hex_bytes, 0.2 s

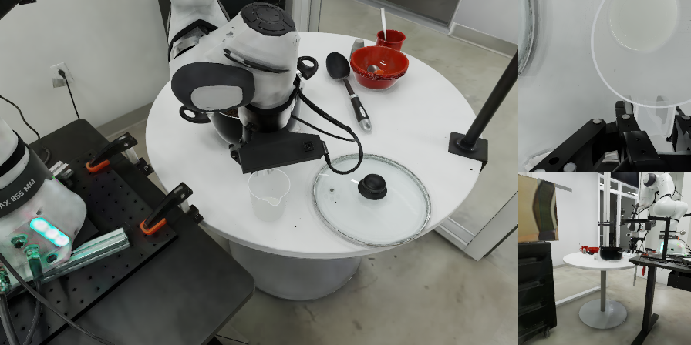R -15 514 453, -6 99 13, -97 -3 -23, 26. Camera 582, -3 76 65, 100 4 0

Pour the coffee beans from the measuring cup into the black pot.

8037FF810809800804FF5
